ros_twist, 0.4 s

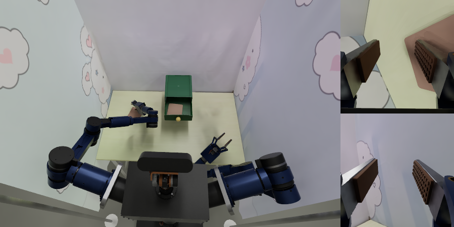R 312 -330 219, 55 -66 51, -65 -72 -23, 46. L 626 293 50, 54 54 -64, -46 -45 -76, 45. Camera -187 -29 1282, 52 3 -85, 4 -100 -1

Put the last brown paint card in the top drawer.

right_twist: {linear: {x: 0.000, y: 0.000, z: 0.000}, angular: {x: 0.00, y: 0.00, z: 0.00}}
right_gripper: {position: 0.045}
left_twist: {linear: {x: -0.002, y: -0.002, z: -0.029}, angular: {x: 0.00, y: 0.00, z: 0.00}}
left_gripper: {position: 0.045}
